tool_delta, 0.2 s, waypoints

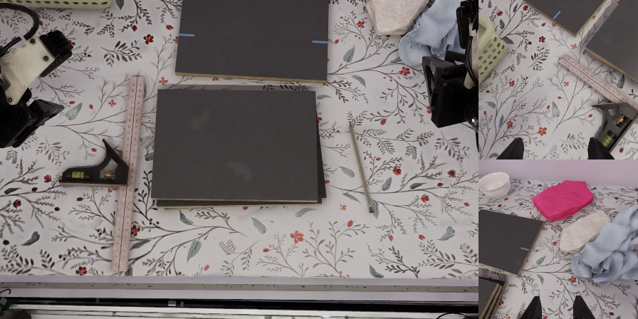R 252 703 352, -26 53 81, 96 8 26, 29. L -266 721 318, 36 81 45, 60 17 -78, 53. Camera 875, -1 95 30, 100 1 0

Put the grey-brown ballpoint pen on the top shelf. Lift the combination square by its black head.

R478485498494498502499 L495518502489495515499
